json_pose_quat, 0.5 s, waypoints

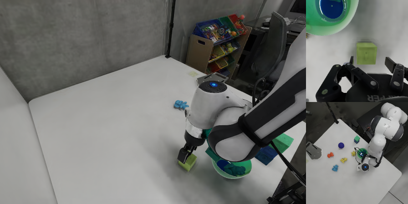R 492 249 75, -1 3 -100, -33 94 3, 81. Camera 283 534 641, 66 -36 -66, -46 -89 2
{"arm": {"position": [0.492, 0.249, 0.075], "rotation": [0.005, 0.170, -0.985, -0.014], "gripper": 0.081}}

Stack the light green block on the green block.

{"arm": {"position": [0.495, 0.247, 0.054], "rotation": [-0.001, 0.174, -0.985, 0.000]}}
